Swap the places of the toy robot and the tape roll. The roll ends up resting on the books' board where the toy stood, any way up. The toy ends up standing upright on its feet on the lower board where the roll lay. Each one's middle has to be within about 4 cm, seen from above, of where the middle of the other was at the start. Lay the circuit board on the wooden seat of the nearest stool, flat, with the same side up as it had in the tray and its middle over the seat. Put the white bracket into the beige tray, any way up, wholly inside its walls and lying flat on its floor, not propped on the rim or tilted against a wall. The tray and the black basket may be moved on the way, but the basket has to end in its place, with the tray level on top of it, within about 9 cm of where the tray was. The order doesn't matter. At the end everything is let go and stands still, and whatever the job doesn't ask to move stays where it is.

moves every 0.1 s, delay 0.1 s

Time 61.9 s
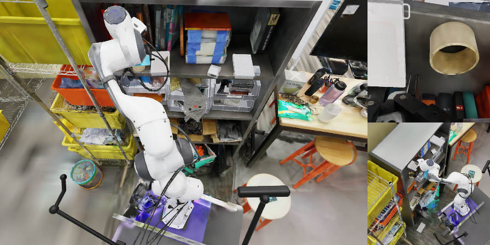C557 R440661449493587549401500487088e481667321

R499525514
R499519509
R499518508
R499513507
R500510505
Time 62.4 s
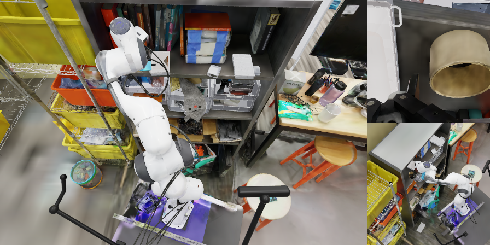C557 R439670454493587549401500487088e481667320

R500508504
R500509504
R499507503
R499506503
R500506503
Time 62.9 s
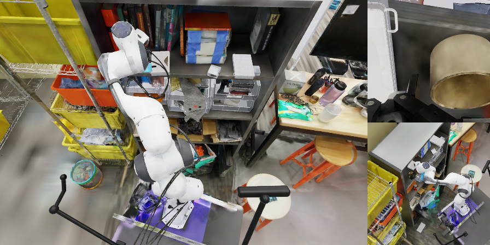C557 R439674456493587549401500487088e481667320

R500506504
R500505503
R500502501500500500460
R500500500500500500460
R500500500500500500460
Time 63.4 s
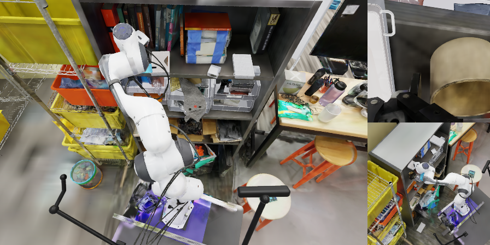C557 R439675457493587550401500487074e481667320

R500500500500500500460
R500501500500500500460
R500501500500500500460
R500501500500500500460
hold
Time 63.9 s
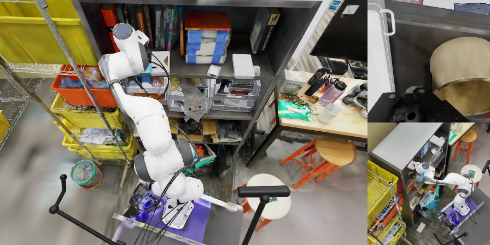C557 R439675457493587550401500487066e481667321

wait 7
R503479496
R506457493
R518455492
R528472495499498500490
R528487500
R529490498501497500490
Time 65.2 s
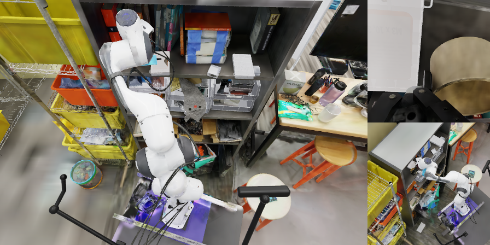C557 R449662455492587549401499485066e482667323

R531494496501497499490
R536498497500497500490
R535497499500497501490
R534497498501497500490
R534496497501497500490
